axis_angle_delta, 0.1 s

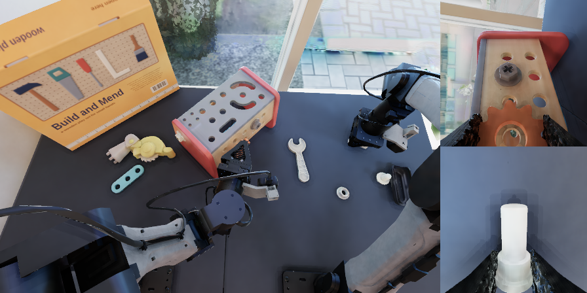R 385 -358 16, -1 1 -100, -94 33 1, 25. L 297 -28 122, 95 -28 -16, -19 -7 -98, 47. Camera 97 5 614, 39 5 -92, 5 -100 -3

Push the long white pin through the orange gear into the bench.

right position: 0.0 0.0 0.9; rotation: 0.00 0.00 1.00 25.4; gripper: 0.0
left rotation: -0.84 -0.54 0.01 0.1; gripper: 0.3
